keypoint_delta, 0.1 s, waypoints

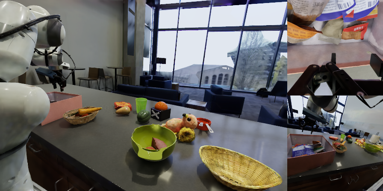R -633 225 1036, -15 95 29, -93 -23 27, 63. Camera 382, 1 23 97, 100 -4 0

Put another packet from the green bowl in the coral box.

R545495452495499497501504487
